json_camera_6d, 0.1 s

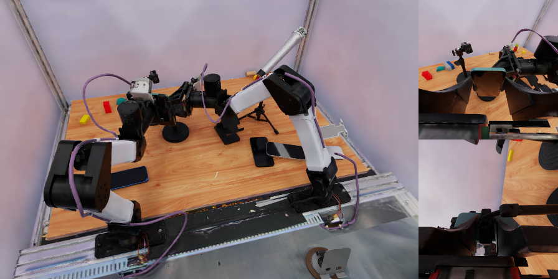R -156 -124 980, -97 -7 21, 11 66 74, 33. L -170 -126 920, 23 -73 64, 97 11 -23, 71. Camera 779, 0 -71 -70
{"right": {"position": [-0.156, -0.124, 0.980], "rotation": [0.197, -0.748, 0.634, 0.113, 0.660, 0.743], "gripper": 0.033}, "left": {"position": [-0.170, -0.126, 0.920], "rotation": [-0.096, -0.677, -0.730, 0.967, 0.109, -0.228], "gripper": 0.071}}

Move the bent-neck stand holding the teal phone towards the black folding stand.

{"right": {"position": [-0.155, -0.113, 0.982], "rotation": [0.175, -0.731, 0.659, 0.143, 0.681, 0.718], "gripper": 0.000}, "left": {"position": [-0.169, -0.126, 0.919], "rotation": [-0.109, -0.675, -0.729, 0.965, 0.104, -0.241], "gripper": 0.030}}
